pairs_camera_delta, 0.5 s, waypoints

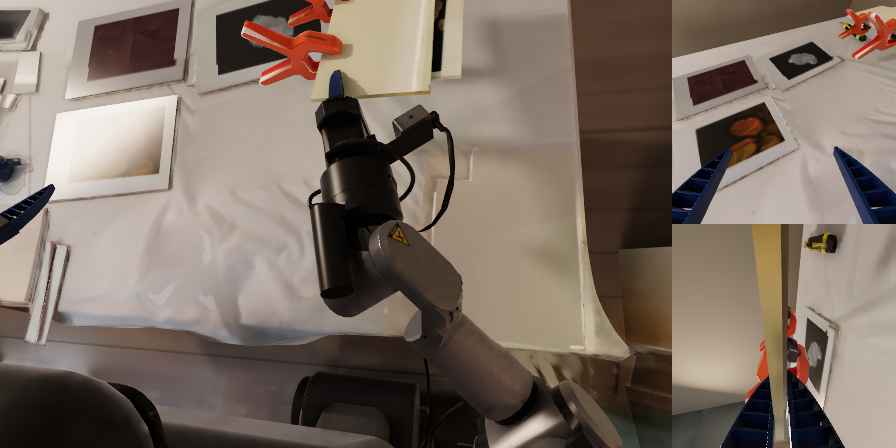R 1 -196 617, -11 -87 49, 28 44 85, 10. L -452 -62 644, 51 -60 62, 86 36 -36, 102. Camera 699, -26 -24 -93

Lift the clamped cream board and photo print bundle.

R: position x=-1 y=-3 z=+0 rotation rx=+0.4 ry=+0.5 rz=+0.2 grip=-10 | L: position x=+21 y=-18 z=-12 rotation rx=+3.7 ry=+4.0 rz=+0.1
